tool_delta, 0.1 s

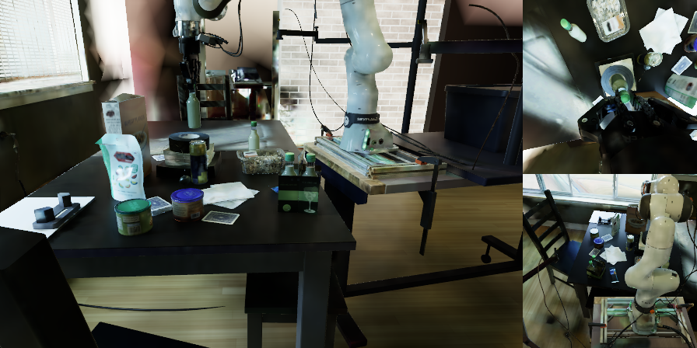R -255 82 1280, -1 100 2, -23 2 -97, 26. Camera 402, 0 32 95, 100 0 0

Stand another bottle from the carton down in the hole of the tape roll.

R487501512497502497474
